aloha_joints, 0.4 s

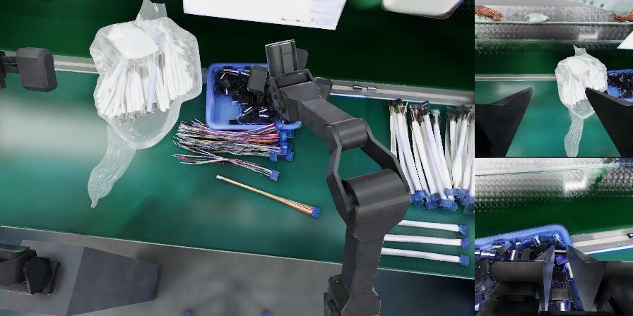R joints 21 121 78 -5 20 21, 514 -181 41, 70 -10 -71, -15 -99 0, 18. L joints -1 70 73 -44 0 -1, 352 304 271, 75 -2 -67, -1 -100 1, 86. Camera 28 -102 738, 36 4 -93, 11 -99 0
[-0.016, 1.226, 1.266, -0.771, 0.006, -0.012, 1.00, 0.359, 2.114, 1.359, -0.094, 0.352, 0.371, 0.21]

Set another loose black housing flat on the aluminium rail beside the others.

[-0.016, 1.226, 1.266, -0.771, 0.006, -0.012, 1.00, 0.369, 2.053, 1.365, -0.165, 0.355, 0.384, 0.17]
